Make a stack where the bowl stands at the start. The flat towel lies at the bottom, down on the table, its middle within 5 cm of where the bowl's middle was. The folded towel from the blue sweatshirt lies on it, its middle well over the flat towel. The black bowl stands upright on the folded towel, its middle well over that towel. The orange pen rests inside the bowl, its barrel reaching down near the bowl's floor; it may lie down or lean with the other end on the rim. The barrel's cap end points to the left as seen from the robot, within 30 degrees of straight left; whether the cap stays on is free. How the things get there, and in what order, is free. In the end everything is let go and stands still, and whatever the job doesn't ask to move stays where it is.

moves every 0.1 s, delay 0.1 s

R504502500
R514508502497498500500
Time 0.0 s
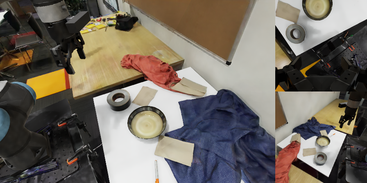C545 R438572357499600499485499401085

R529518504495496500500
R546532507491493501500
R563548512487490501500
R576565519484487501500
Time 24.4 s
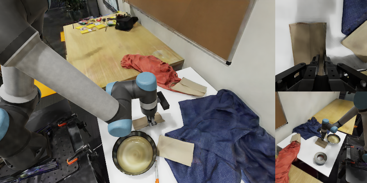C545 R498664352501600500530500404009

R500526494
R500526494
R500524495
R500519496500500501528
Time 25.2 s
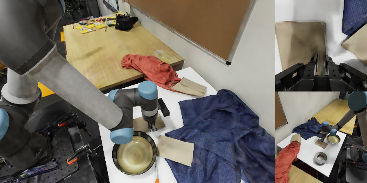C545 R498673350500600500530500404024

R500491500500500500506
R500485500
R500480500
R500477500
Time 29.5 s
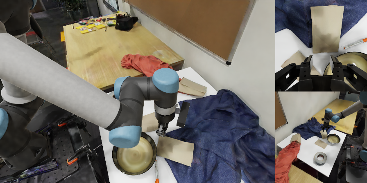C545 R513645330502600500459501409037

R517549442496501487500
R514549441496501487500
R509542449497501490500
R503530464498501493500
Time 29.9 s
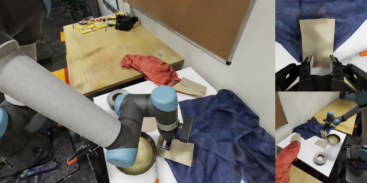C545 R518654318512599497459503409037

R500520478498500497500
R498512488
R497508495
R496506497
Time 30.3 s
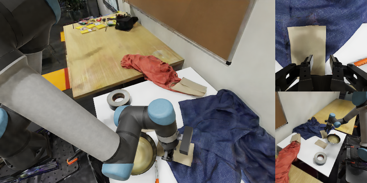C545 R519659311517598496459503409037

R496505499
R496505499
R497504499
R498502500
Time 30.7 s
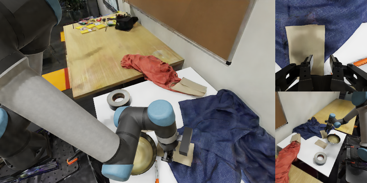C545 R518660311516599495459503409037

hold
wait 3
R501505500
R501511500
R501517500
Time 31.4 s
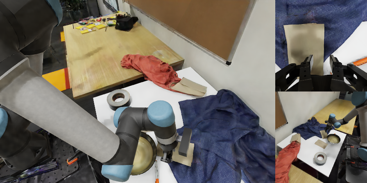C545 R518661311516599495459502409037

R501521500500500501500
R501521500
R502518500
R502515500
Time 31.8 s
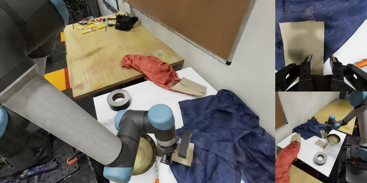C545 R518666311515599495459502409037

R502511500500500500463
R503508501500500499463
R503505501500500499463
R503502500
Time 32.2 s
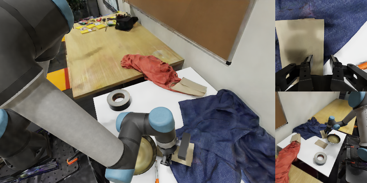C545 R517669311514599495459502409031

R503501500500500499475
R502500500500500500490
R502499501500500500491
R502499501500500500491
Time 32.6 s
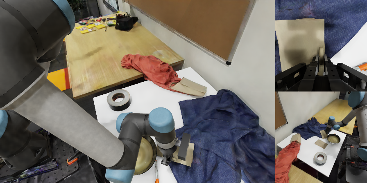C545 R518670311515599495459502409009

R504494499500500501491
R506489498
R508484497501500502491
R510480496501500503491
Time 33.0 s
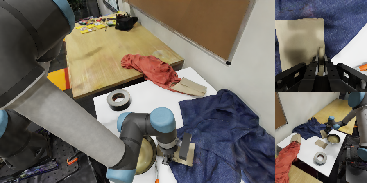C545 R518669311514599496459502409009

R511477495501500503491
R511476494501500503491
R511475494
R510474494501500503491
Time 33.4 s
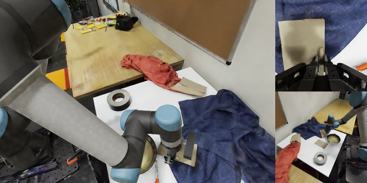C545 R521665310511599496459501409009

R508473495
R507473496501500503491
R506472496
R506472496501500503491
